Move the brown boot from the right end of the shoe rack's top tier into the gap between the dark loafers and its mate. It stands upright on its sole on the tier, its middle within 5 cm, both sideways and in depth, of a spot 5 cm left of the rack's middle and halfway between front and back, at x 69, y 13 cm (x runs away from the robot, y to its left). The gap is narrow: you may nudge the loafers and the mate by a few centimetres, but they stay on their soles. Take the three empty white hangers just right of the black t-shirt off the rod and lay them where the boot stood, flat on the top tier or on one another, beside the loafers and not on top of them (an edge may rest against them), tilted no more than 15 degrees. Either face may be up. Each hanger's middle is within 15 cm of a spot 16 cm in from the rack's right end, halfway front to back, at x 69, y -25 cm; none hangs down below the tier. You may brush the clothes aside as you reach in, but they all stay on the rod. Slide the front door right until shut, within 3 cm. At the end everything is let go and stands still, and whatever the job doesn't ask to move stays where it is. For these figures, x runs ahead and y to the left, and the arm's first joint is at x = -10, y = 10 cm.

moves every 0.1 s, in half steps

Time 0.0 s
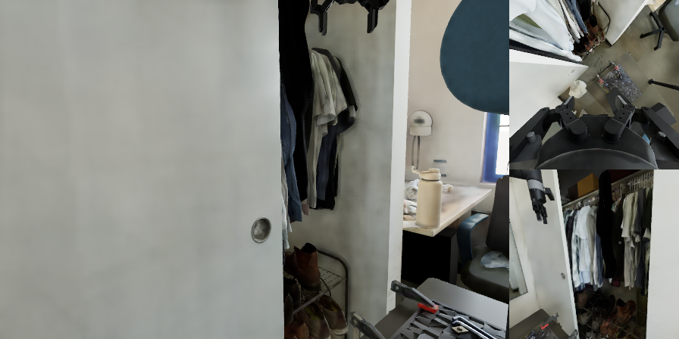C506 R549447382499600502600501492085

R495526510507494502493
R487552521512486505493
R477602540523474508479
R469630551530466508485
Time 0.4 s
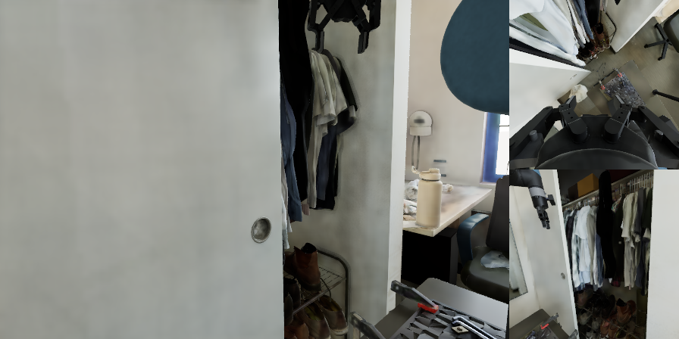C506 R547458387495599512600505502072

R465658558536460510470
R463662559536458510482
R465662558536458510470
R467654556534460511484
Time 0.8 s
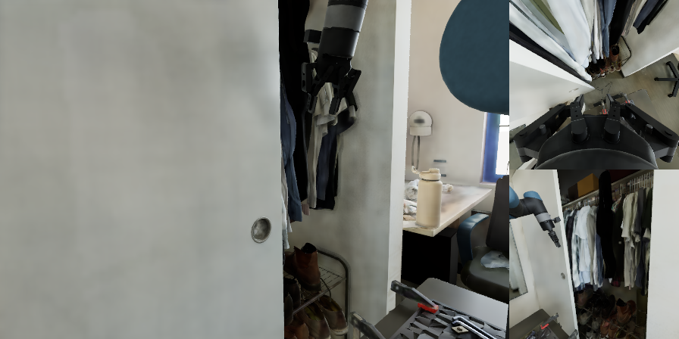C506 R540486399483593532595507529041

R469644549532462509474
R470636545530464508487
R471632544528466508476
R473630543528468508487
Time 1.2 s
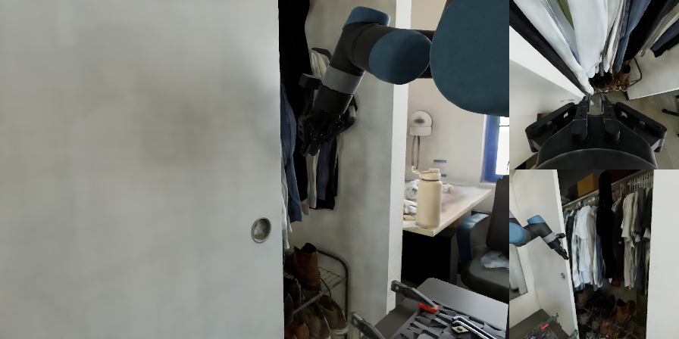C506 R534509408469584545586504551016

R467618531524472510479
R460604518521474508490
R452578502517478509491
R450564492515482508500
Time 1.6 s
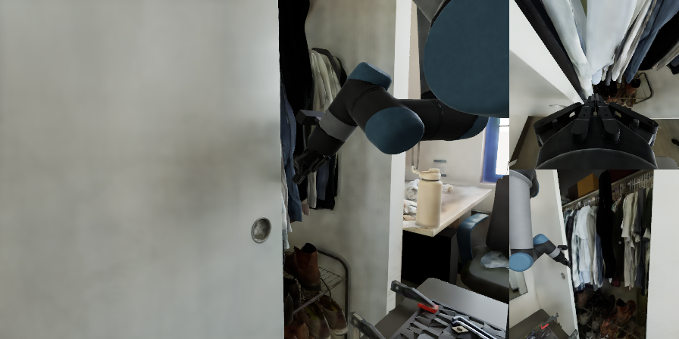C506 R527526412457575551577501564002

R454544485511488507500
R459534483508490506500
R473518485504494505499
R483508486
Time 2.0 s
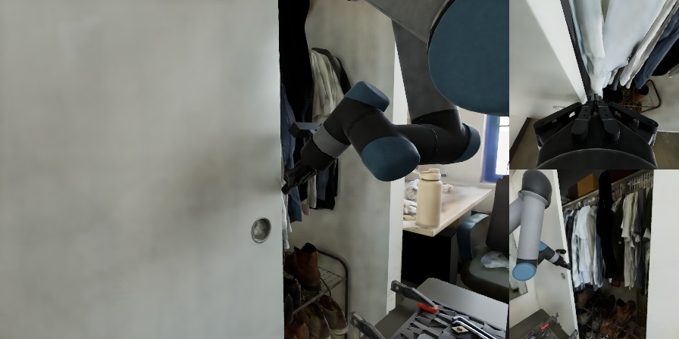C506 R521532410452570552573500568002

R491502490
R491502490
R491502490
R493502490
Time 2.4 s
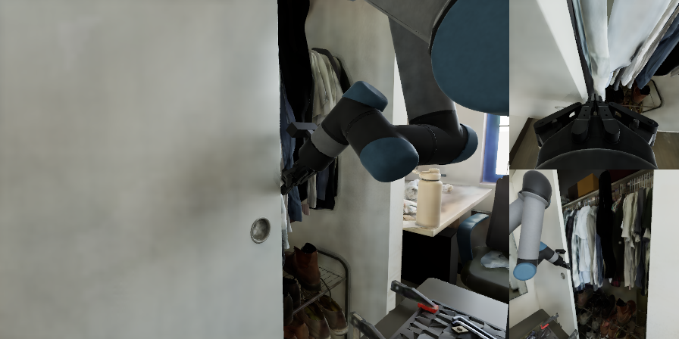C506 R519532409451570552573500568002

R493502490
R491502490
R490502488
R488502489
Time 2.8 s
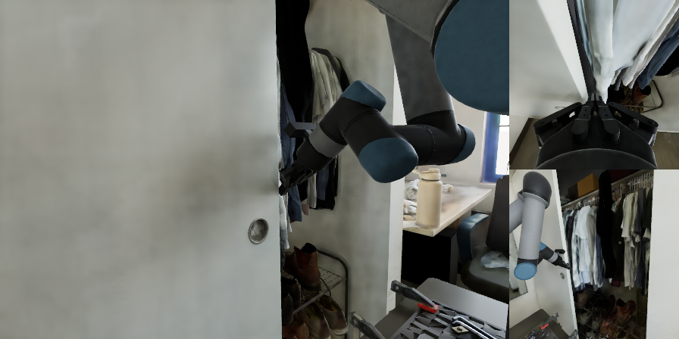C506 R518532408451570552573500568002

R485502486
R482502482
R474502476
R469502472
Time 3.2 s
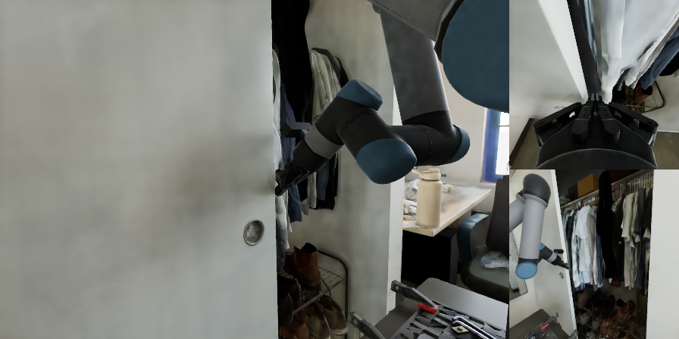C506 R515532405452570552573500568002

R463502467
R463502467
R466502471
R471502473
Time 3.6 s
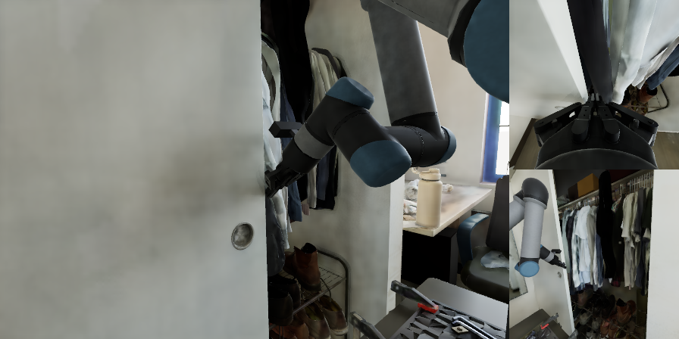C506 R508532400451570552573500568002

R480502481
R485502484
R491502490
R496502493
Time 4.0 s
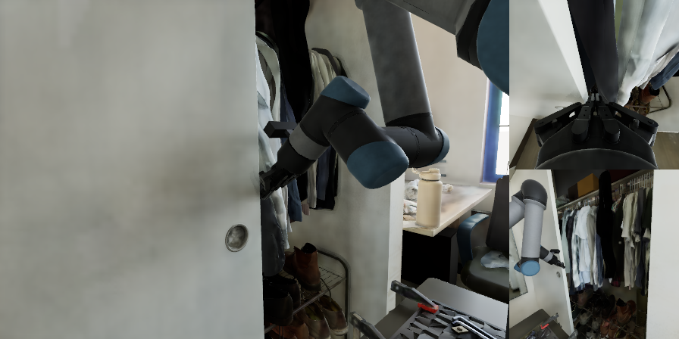C506 R506532398451570552573500568002

hold
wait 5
R521510513
R542516527
R574536559498502499514
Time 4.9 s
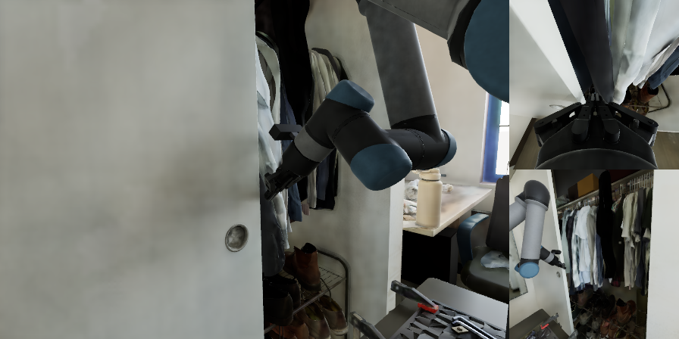C506 R510534401451571551573501568002

R588546578498504499500
R594568605496510499508
R587578616496514499500
R578590627494518500500
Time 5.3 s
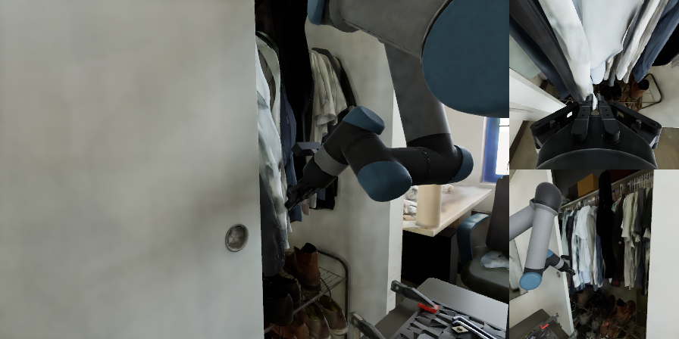C506 R526546420455572552577502564010

R572592629493518498500
R568594630493520498508
R568594630493520498508
R570596629494520500512
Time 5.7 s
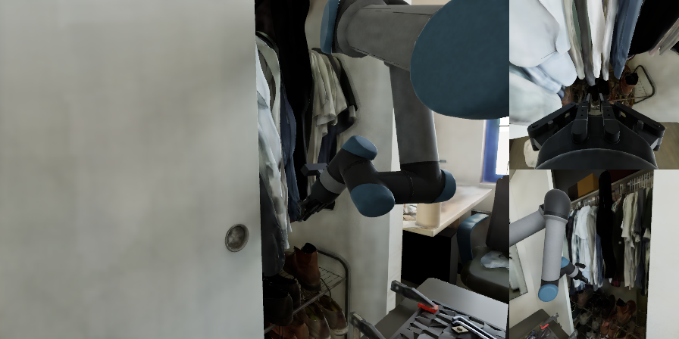C506 R538562443462575554584504554017

R571596631494518500505
R570596629493518498509
R570596629491520498505
R570596627491520498508
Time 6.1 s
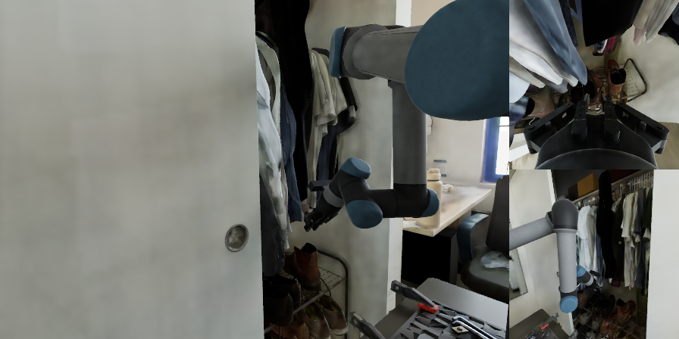C506 R550579466469578554590506544026

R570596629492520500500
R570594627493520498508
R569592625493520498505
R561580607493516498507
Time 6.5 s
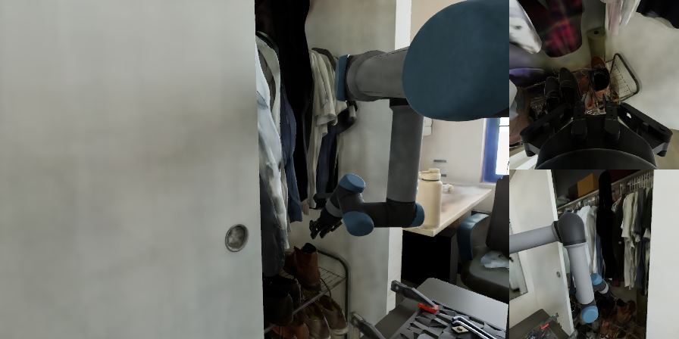C506 R562596489476580554594507532034

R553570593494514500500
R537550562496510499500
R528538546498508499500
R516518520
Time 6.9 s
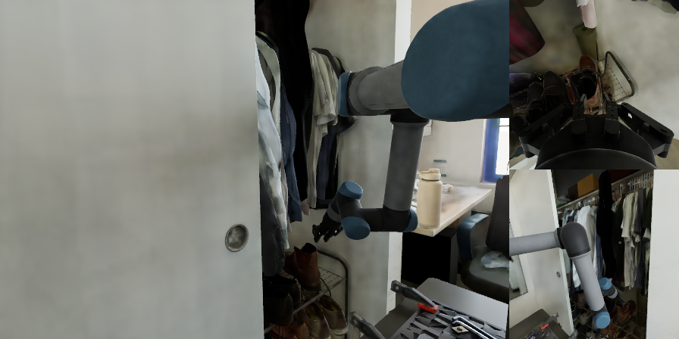C506 R568604500479582553596507527037

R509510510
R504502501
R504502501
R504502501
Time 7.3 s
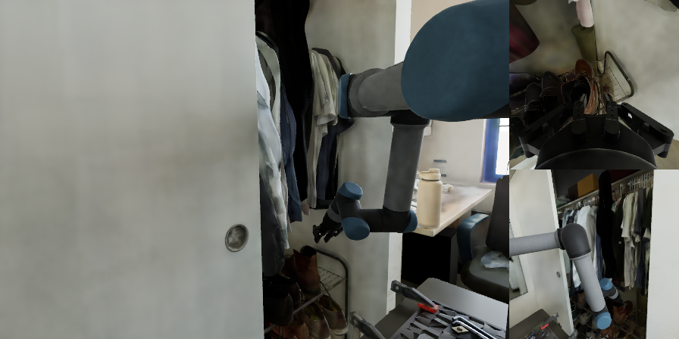C506 R568605501479582553596507526037

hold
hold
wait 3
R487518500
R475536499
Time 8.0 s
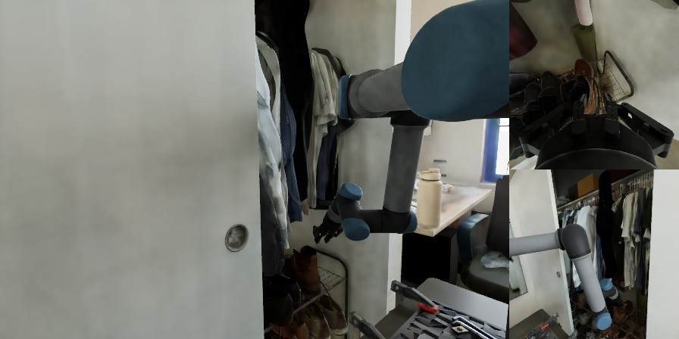C506 R568607501480582553596507526037

R469550507
R474550516502498499500
R481550527
R482550530
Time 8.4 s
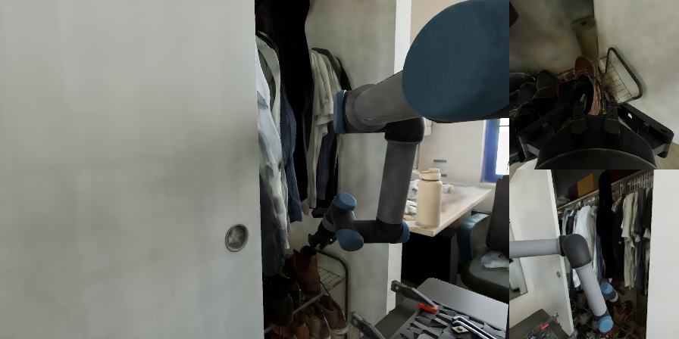C506 R564616504479582554596507527037

R484550532
R483550532
R485546525
R486538523
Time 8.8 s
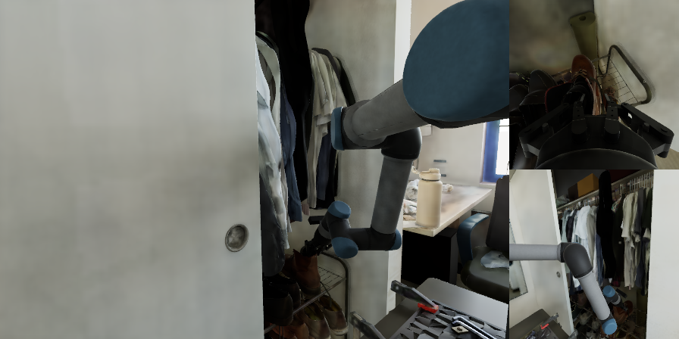C506 R561624510479582554596506527037

R491522511498500501464
R493508504499500502464
R496500499501500502464
R496498501500500500478
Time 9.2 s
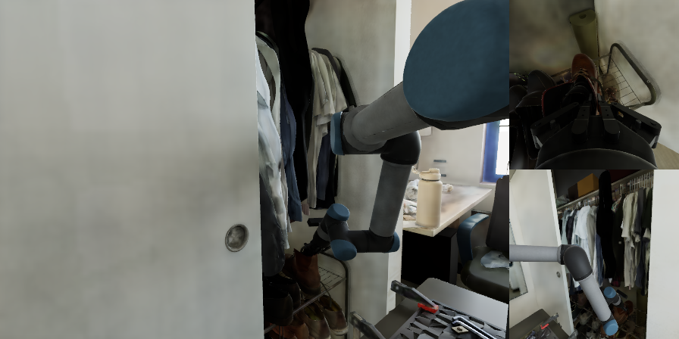C506 R561626511479582554596507527009

R498498501500500500491
R499498498500500500491
R500498500500500500491
hold
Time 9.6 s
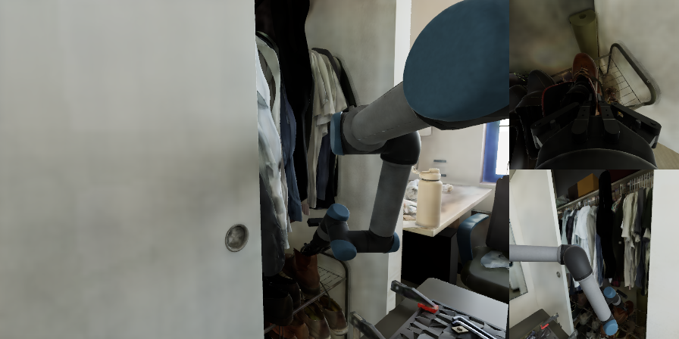C506 R561626511479582554596507527009

hold
hold
hold
R499476498
R501452498
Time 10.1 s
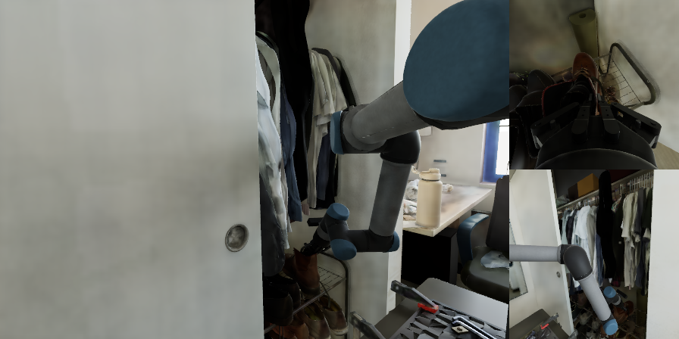C506 R561625510479582553596507526009

R503440497
R503442503
R502462506
R500474508
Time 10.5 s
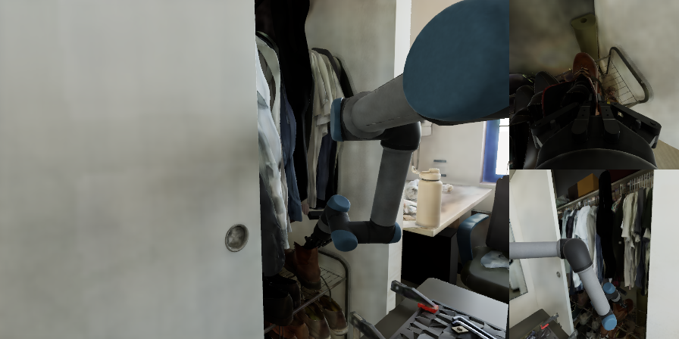C506 R561619509479583552596508526009

R501484510
R501486510
R501486510
R499484511
R500488508
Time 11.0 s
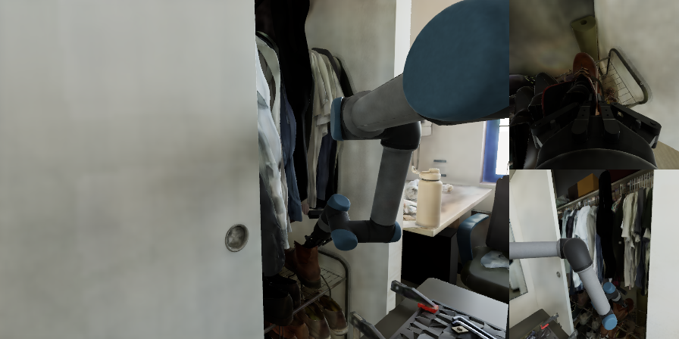C506 R561617510479582553596507526009

R499492504
hold
hold
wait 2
R506482479500496500491
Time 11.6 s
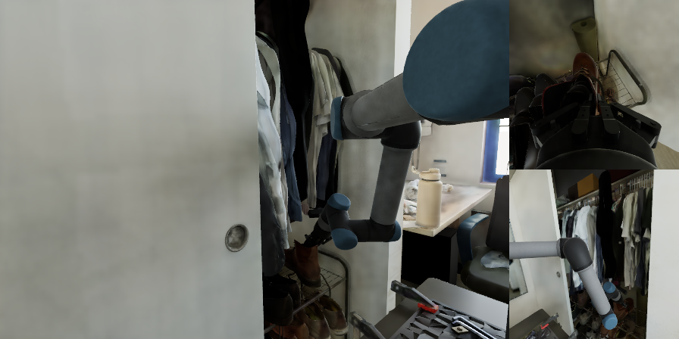C506 R561617510479582553596507527009

R513464459500492500491
R521434425500486500491
R524418407500482500491
R514414393500480500491
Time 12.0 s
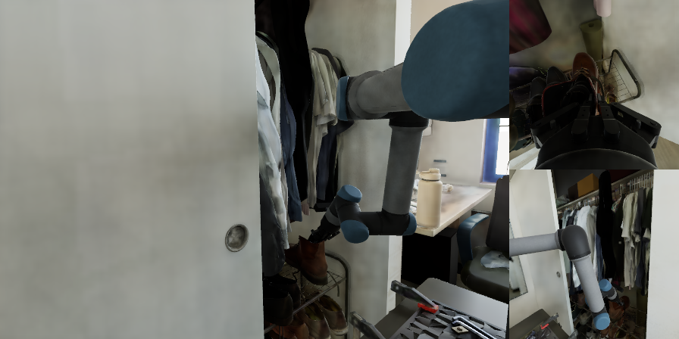C506 R565605496474582551593507535009

R499424394500480500491
R470442392500480500491
R450454390500480500491
R417474389500482500491
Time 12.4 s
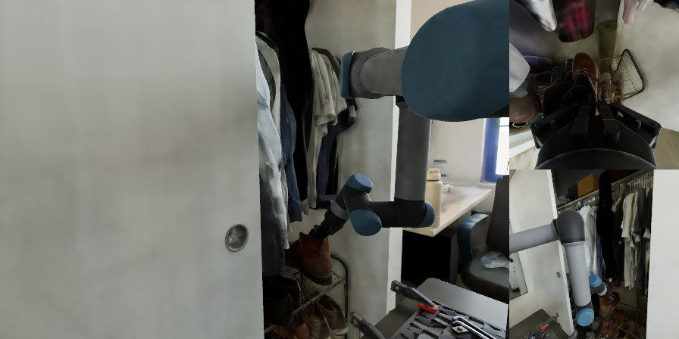C506 R559595477468582548588507546009

R398486389500482500491
R379498390500482500491
R377500391500482500491
R375504391500482500491
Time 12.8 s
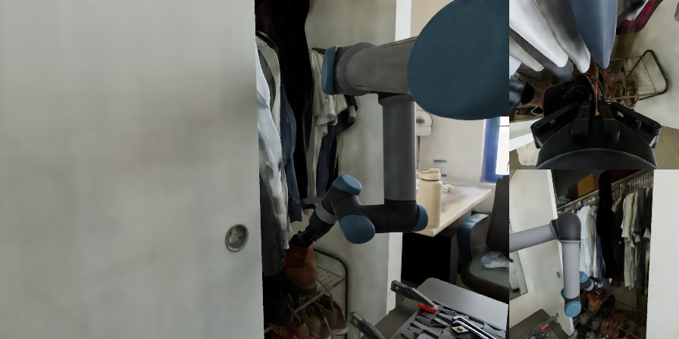C506 R538593458463581545582507556009

R375508389498482499491
R388526411498484499491
R399540434498488499491
R419560474498492501491
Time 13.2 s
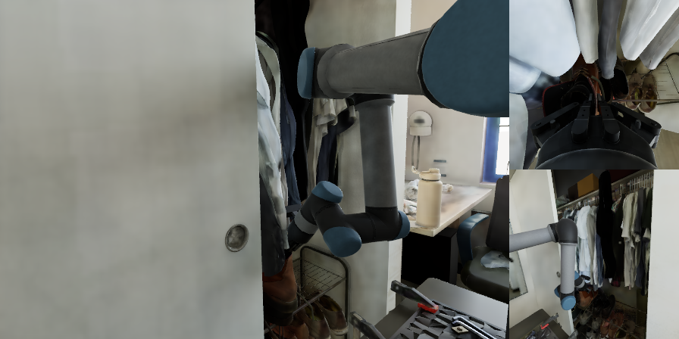C506 R518596444459582541577507564009

R427572495498494501491
R440588522
R443598532498496499491
R446592543
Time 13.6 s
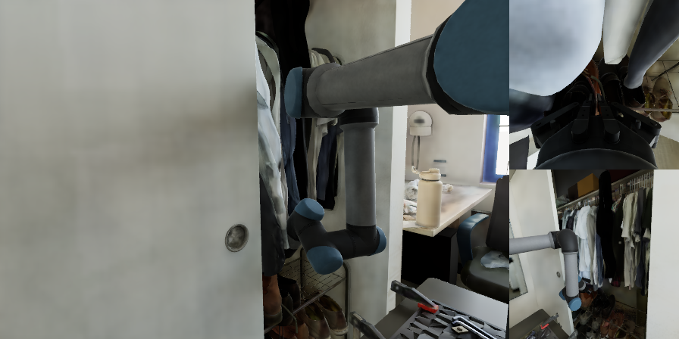C506 R506610449458581540575507566009

R447580545
R449558545
R449546545
R449536545
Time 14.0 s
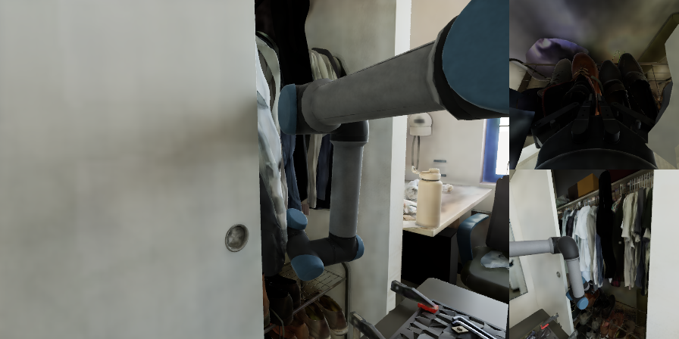C506 R496618459458582539575507566009

R449534547
R464532532
R478534517
R492534502
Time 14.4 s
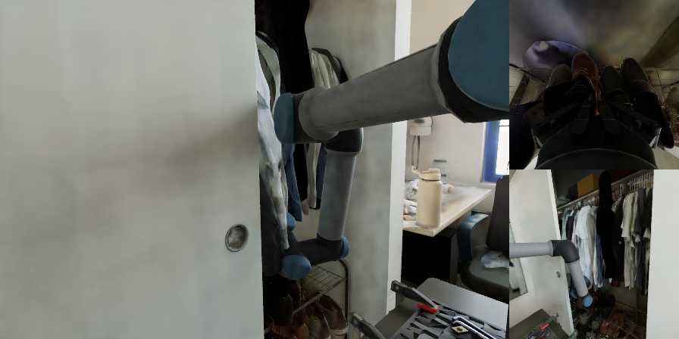C506 R490622465457581539575507566009

R496536499
R500528494498500499525
R502520493498500499525
R503512491498500499525
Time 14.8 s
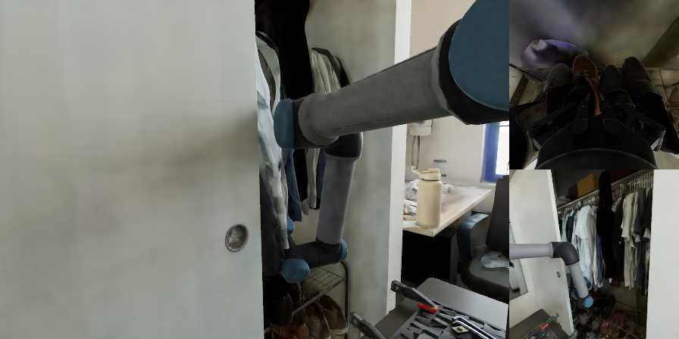C506 R489625466457582539575507566024

R503512491498500499516
R503512491
R504512493
R502510493
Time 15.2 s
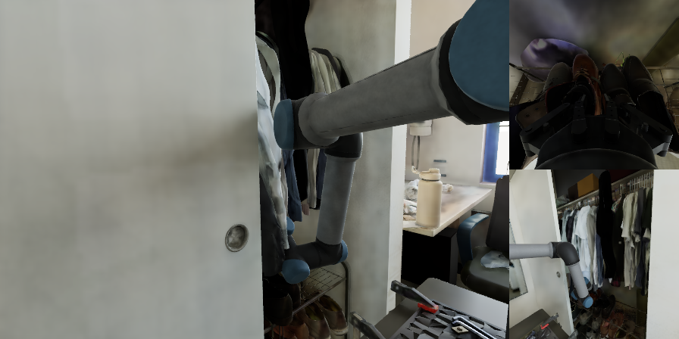C506 R490625466458582539575507566034

R503508495
R501506496
R501504498
hold
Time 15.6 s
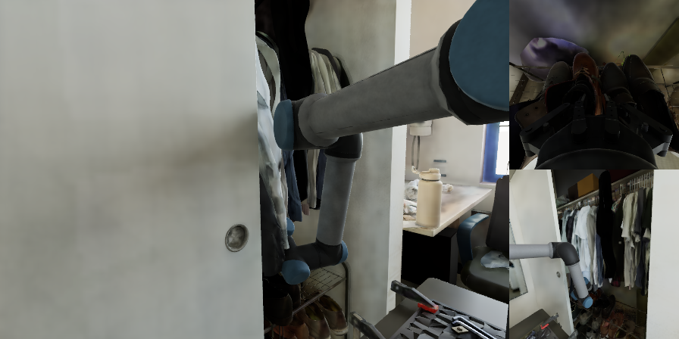C506 R490626465458582538575507566034

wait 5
R513476488
R525454478
R549412456
R563386446
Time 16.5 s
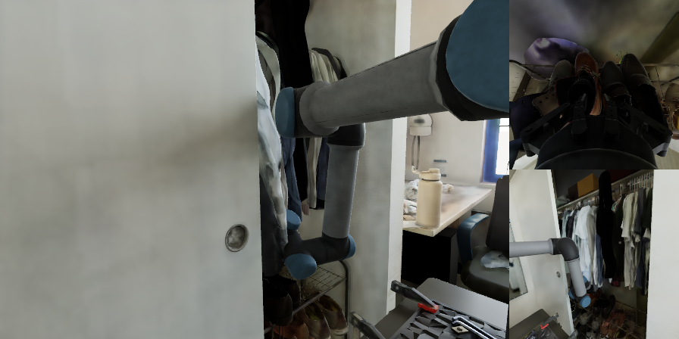C506 R496617459458583538575507566034

R601392426500506494500
R623418417499510490500
R648432430500508492500
R654422450
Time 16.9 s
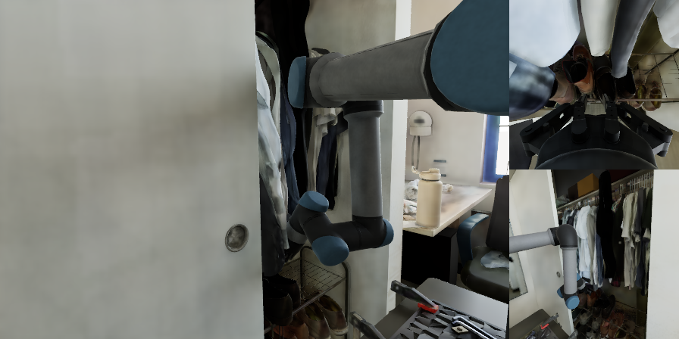C506 R518603445464585538578505563034

R656406482506496505500
R650396499509490508500
R643382518517484516500
R636374522522482518500
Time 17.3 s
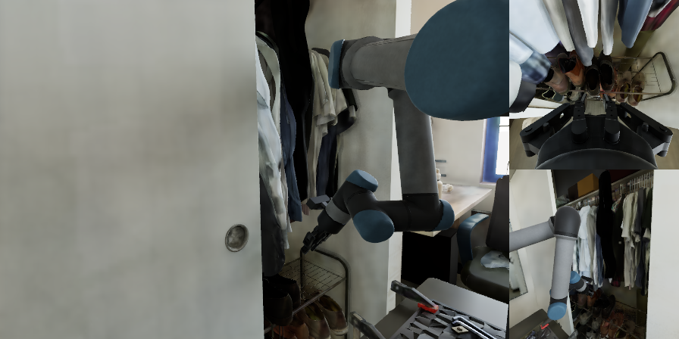C506 R545585444456580541573506568034

R625362527530480522500
R617354529534480523500
R603344532542478527500
R593336531544478529500
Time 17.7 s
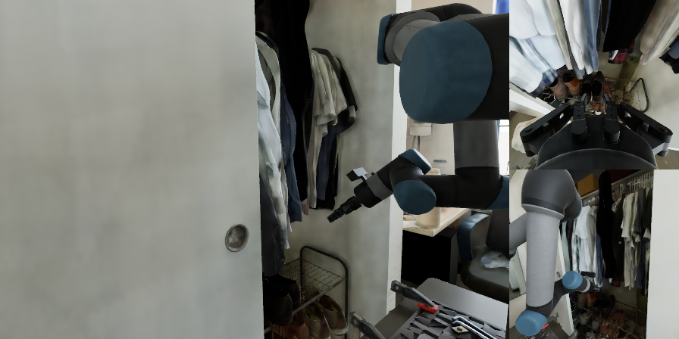C506 R566560449439562549563501578034

R569326536548476534500
R555320538546478536500
R536316543546480541500
R526316544541484540500
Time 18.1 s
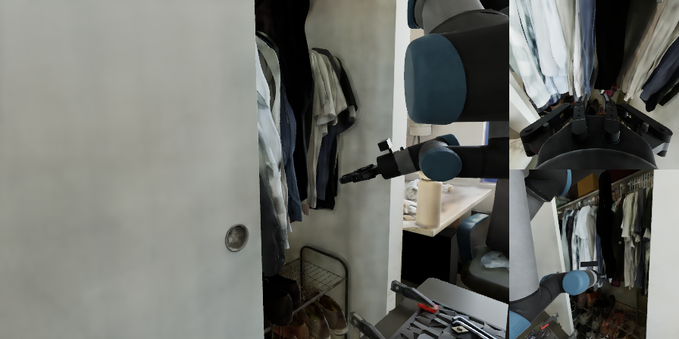C506 R575529456421531553553492584034

R516314552537488541500
R512316555533492540500
R511322557527498540500
R509346550519500534500
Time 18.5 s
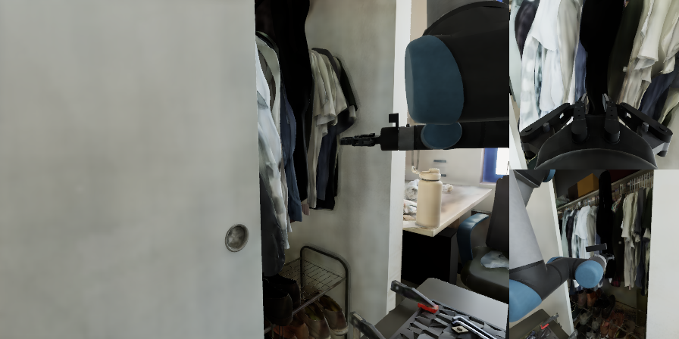C506 R577497465415499552552490585034

R504388534511502522500
R506390534510508518500
R507374538508512520500
R515354542509518522500
